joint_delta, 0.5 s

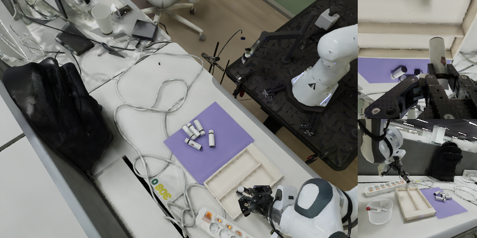R joints 67 48 -49 -108 -1 126 117, 570 102 128, -1 -62 -78, 100 -4 2, 22. Camera 847 67 1041, -29 -33 -90, -76 65 1

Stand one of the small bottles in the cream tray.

R471630533619507464537478
